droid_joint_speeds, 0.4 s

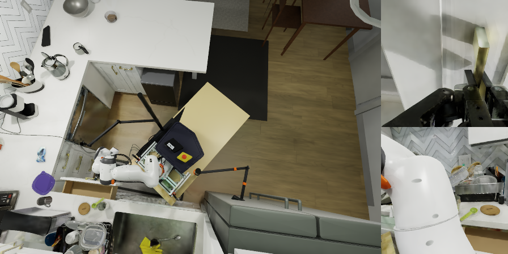R joints -41 55 -23 -115 117 84 -74, 452 -409 -147, 98 17 -14, 12 8 99, 9. Camera -145 292 1781, -21 -19 -96, -68 74 0

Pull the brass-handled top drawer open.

[-0.17, 0.01, -0.04, -0.09, 0.10, -0.07, -0.07, 1.00]
